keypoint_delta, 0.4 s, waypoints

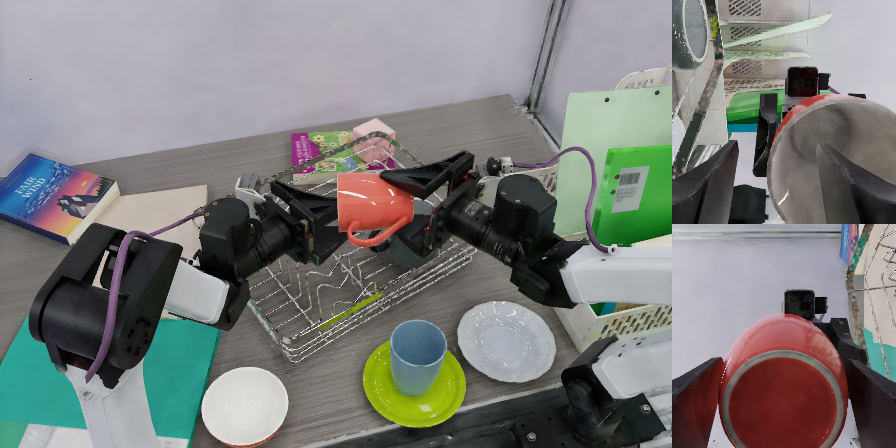R 80 650 681, -73 3 68, 3 100 -1, 76. L 14 687 678, 74 1 67, -1 -100 2, 48. Camera 890, 0 72 69, 100 0 0

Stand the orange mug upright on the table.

R500500500501541500499459500 L500501500500505500500496500
